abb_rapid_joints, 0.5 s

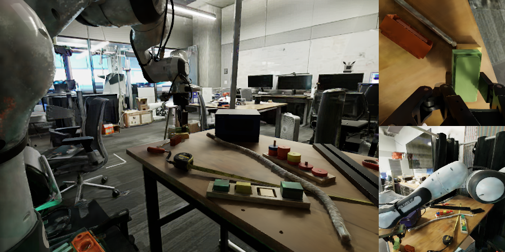R joints 31 48 4 -73 -6 121 64, 625 417 48, 1 -3 -100, 45 89 -2, 32. Camera 62 -300 259, 63 75 -21, 76 -65 -2
MoveAbsJ [31.2,48.2,4.4,-72.6,-6.0,121.0,63.8], vmax, fine, tool0;
g_MoveTo 31.8;

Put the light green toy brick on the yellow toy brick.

MoveAbsJ [30.8,50.2,4.8,-69.8,-4.5,120.3,63.5], vmax, fine, tool0;
g_MoveTo 0.0;
